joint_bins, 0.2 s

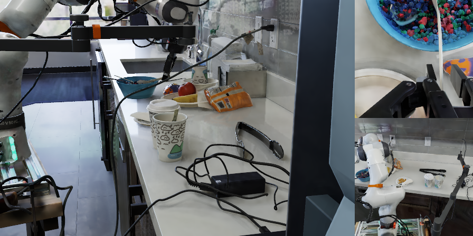R joints 18 42 -4 -71 16 101 43, 648 240 79, -27 17 -95, 55 84 -1, 26. Camera -111 -1482 424, 41 87 -26, 90 -43 -1

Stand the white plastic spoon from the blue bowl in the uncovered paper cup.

128 128 128 128 128 128 128 75
